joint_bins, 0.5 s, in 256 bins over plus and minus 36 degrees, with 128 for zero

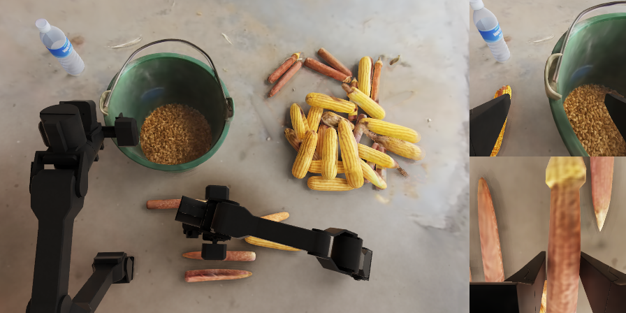R joints 74 123 107 -68 -1 -13, 122 82 86, 1 11 -99, 100 -6 0, 24. L joints 0 71 75 -45 -1 -1, 355 341 285, 77 1 -64, 1 -100 0, 86. Camera 90 103 954, 25 -10 -96, -2 -100 10

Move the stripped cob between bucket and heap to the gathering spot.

143 141 127 139 128 129 0 128 128 128 128 128 128 255
